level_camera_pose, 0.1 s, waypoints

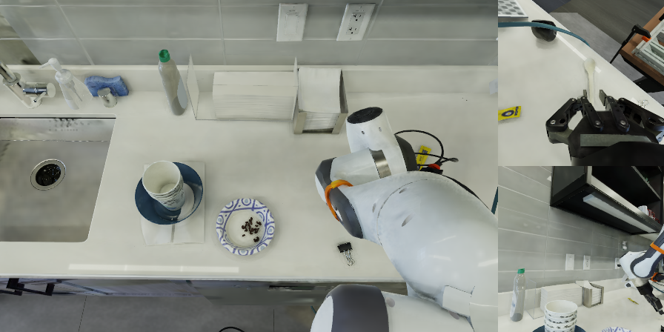R 360 810 242, 41 82 -41, -70 0 -71, 32. Camera 852, -1 89 45, 100 1 0
R590703311541582459430500429032

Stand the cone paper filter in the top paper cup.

R592706309541582459430499429032
